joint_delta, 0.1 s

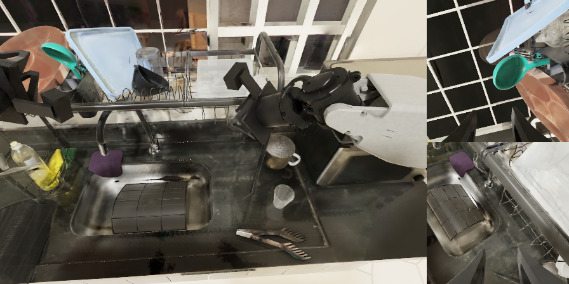R joints -77 -52 74 130 -92 -53 -29, 508 2 472, 55 52 -65, 80 -54 25, 31. L joints 46 108 -48 -141 -2 38 1, 496 373 604, 100 0 -6, -5 24 -97, 34. Torso joints -119. Base. Head 0 49. Camera 158 59 786, 66 -1 -75, -1 -100 0

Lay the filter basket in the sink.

R441559519468388494442501 L500500500500500500500501 B500500500
